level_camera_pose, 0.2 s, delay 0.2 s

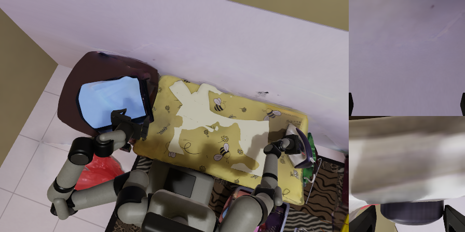R 701 1112 149, 88 47 -9, 8 5 100, 55. L -143 716 216, 22 62 75, -95 -2 30, 89. Camera 1181, 0 96 28, 100 0 0
R675778287588547491508505600055 L464679304522562575405498530089

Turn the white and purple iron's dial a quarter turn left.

R675778287588547491507505600054
